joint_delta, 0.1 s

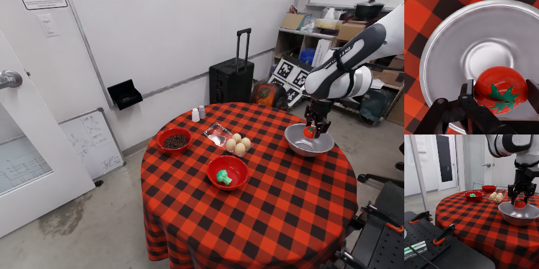R joints -10 26 -21 -122 14 145 -92, 487 -290 100, -2 1 -100, -79 61 2, 61. Camera 295 494 651, 59 -51 -63, -67 -74 -4

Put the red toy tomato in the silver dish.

R472567534509537565460460
